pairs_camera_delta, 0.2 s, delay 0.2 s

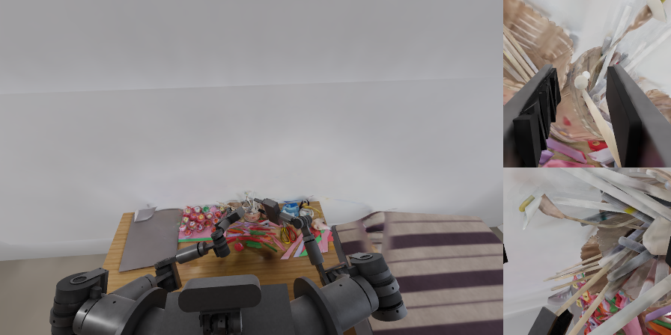R 41 241 1298, -71 -20 68, 29 79 54, 90. L -87 264 1264, 28 -20 94, 77 -53 -34, 26. Camera 1285, 0 -66 -75

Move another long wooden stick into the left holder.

R: position x=+0 y=+0 z=+0 grip=+1 | L: position x=+2 y=-1 z=+5 rotation rx=-0.2 ry=+0.3 rz=-0.3 grip=-23
